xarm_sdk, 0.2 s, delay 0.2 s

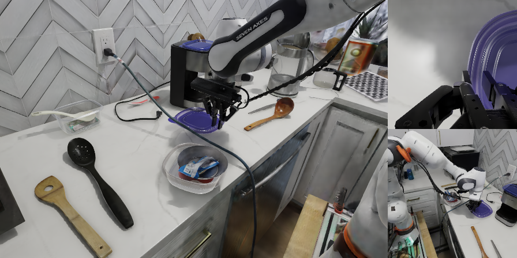R 497 -146 43, 1 2 -100, 100 -1 1, 21. Camera 152 509 476, 47 -70 -53, -80 -59 6
arm.set_servo_cartesian([496.5, -145.6, 43.4, 179.2, -0.9, 89.6])
arm.set_gripper_position(208)

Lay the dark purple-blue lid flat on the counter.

arm.set_servo_cartesian([486.6, -150.9, 55.4, 180.2, 0.2, 88.6])
arm.set_gripper_position(1)
